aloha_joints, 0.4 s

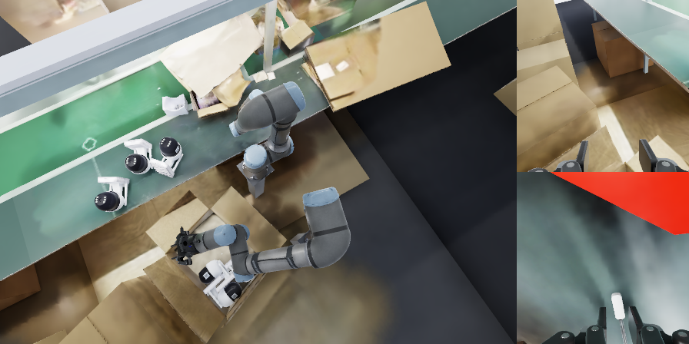R joints -192 -93 -154 -12 113 114, -92 -577 17, 35 -24 -91, 56 83 0, 24. L joints -116 -101 -115 2 93 6, 558 -129 305, 77 -32 -56, -46 -88 -12, 49. Camera 242 56 1419, -16 -21 -96, -78 62 0
[-2.023, -1.758, -2.001, 0.030, 1.619, 0.113, 0.56, -3.349, -1.629, -2.696, -0.207, 1.972, 1.987, 0.27]

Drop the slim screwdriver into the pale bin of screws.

[-2.023, -1.758, -2.001, 0.030, 1.619, 0.113, 0.55, -3.350, -1.638, -2.694, -0.209, 1.974, 1.986, 0.00]
